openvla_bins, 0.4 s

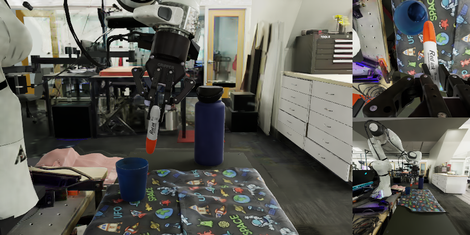R -42 -5 594, -22 98 0, 98 22 0, 20. Camera 325, 0 -98 -21

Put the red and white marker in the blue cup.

107 124 143 96 165 118 0
